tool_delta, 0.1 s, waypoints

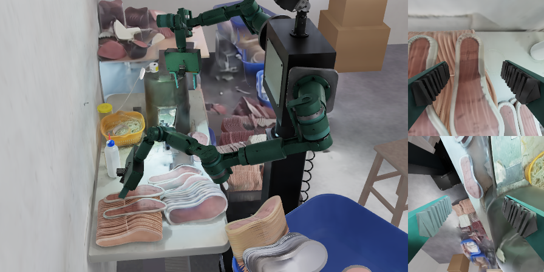R -77 1016 1891, 10 99 -3, -95 10 29, 73. L -316 1221 1427, -45 89 5, -7 -9 99, 73. Camera 1330, 0 56 83, 100 0 0

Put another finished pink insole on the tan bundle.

R500500500500499501499 L499502481502499501499
